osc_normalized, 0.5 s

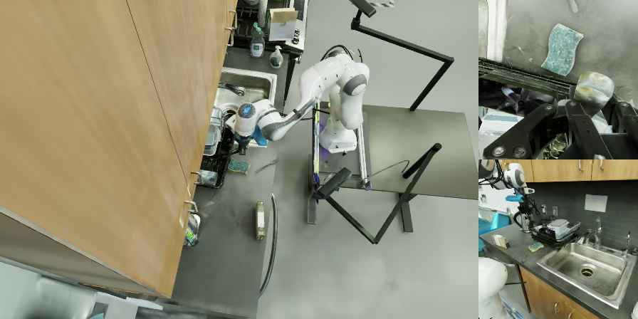R 524 269 390, 5 -3 -100, -6 100 -3, 27. Camera 508 1063 1856, 1 -45 -89, -100 -4 1

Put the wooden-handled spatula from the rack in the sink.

[-0.068, -0.455, 0.273, -0.034, -0.009, -0.003, 1.00]
